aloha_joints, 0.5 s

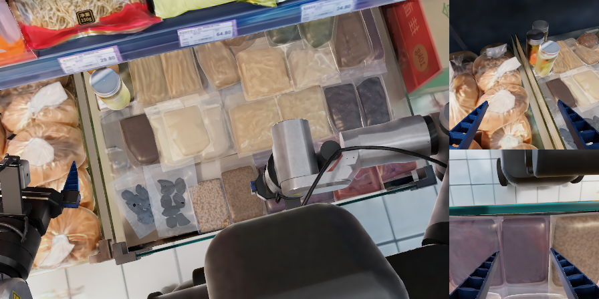R joints -54 -52 76 -122 122 -81 -5, 214 -122 30, -9 0 -100, 1 100 0, 72. L joints 22 29 28 -142 -121 -64 -75, 342 312 214, 79 -22 -57, -28 -96 -2, 101. Camera 142 19 1099, 17 -4 -98, -24 -97 0
[0.384, 0.510, 0.485, -2.474, -2.115, -1.117, -1.304, 1.00, -0.938, -0.900, 1.332, -2.123, 2.124, -1.413, -0.081, 0.71]

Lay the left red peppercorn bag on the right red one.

[0.384, 0.510, 0.485, -2.474, -2.115, -1.117, -1.304, 1.00, -1.018, -0.900, 1.450, -2.088, 2.113, -1.316, -0.046, 0.70]
